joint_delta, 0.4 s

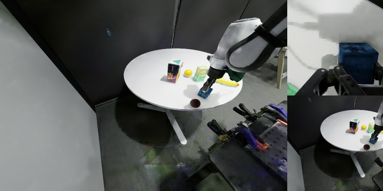R joints -3 19 3 -147 -4 165 -10, 442 7 39, -1 0 -100, -26 96 0, 49. Camera 222 510 455, 65 -25 -71, -43 -90 -8

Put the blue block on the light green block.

R493379500508539364544460
